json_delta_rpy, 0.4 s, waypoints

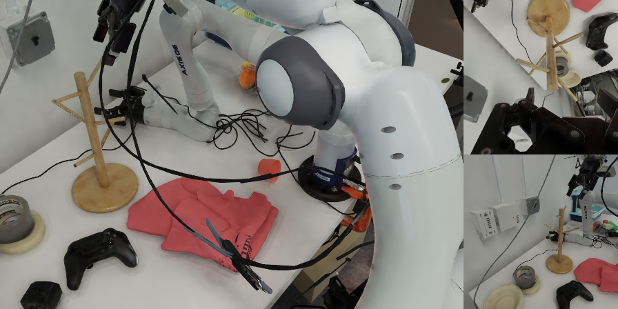R 771 29 395, 17 48 -86, -95 32 0, 87. Camera -79 414 974, 55 -47 -69, -65 -76 0

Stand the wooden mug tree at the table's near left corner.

{"arm": {"position": {"x": 18.6, "y": 13.0, "z": -9.9}, "rotation": {"roll": 4.5, "pitch": -1.1, "yaw": -0.5}}}
